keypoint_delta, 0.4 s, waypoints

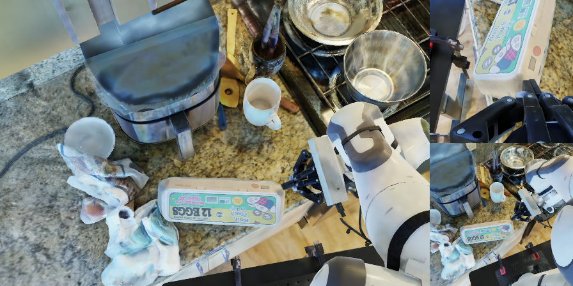R 165 1173 299, -67 74 -9, -24 -9 97, 1. Camera 1284, 0 95 32, 100 0 0

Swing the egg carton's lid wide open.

R409467536580536467558536465
